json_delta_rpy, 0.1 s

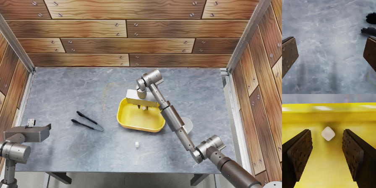R 530 -40 46, 14 -3 -99, -17 -98 1, 35. L 373 437 146, 59 -1 -81, 0 -100 1, 78. Camera -34 -44 1188, 49 1 -87, 1 -100 -1

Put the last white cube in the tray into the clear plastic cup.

{"right": {"position": {"x": 0.7, "y": 0.4, "z": -5.8}}}
